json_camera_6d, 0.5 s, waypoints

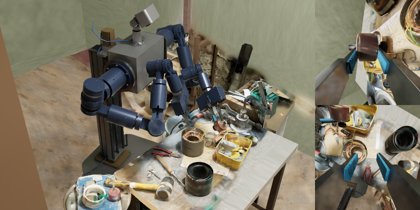R 151 70 1751, 35 81 48, -21 56 -80, 37. L 317 78 1860, 30 91 -30, -58 42 69, 37. Base. Head 5 58. Camera 1295, 0 -83 -56
{"right": {"position": [0.151, 0.070, 1.751], "rotation": [0.916, -0.178, -0.361, -0.206, 0.563, -0.800], "gripper": 0.037}, "left": {"position": [0.317, 0.078, 1.860], "rotation": [-0.754, 0.035, -0.656, -0.585, 0.420, 0.694], "gripper": 0.037}, "base": [0.000, 0.000, 0.000], "head": [0.085, 1.011]}

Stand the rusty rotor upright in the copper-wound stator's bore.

{"right": {"position": [0.168, 0.053, 1.788], "rotation": [0.914, -0.171, -0.367, -0.206, 0.585, -0.785], "gripper": 0.035}, "left": {"position": [0.262, 0.083, 1.865], "rotation": [-0.874, 0.067, -0.482, -0.336, 0.633, 0.698], "gripper": 0.000}, "base": [0.000, 0.000, 0.000], "head": [0.083, 1.009]}
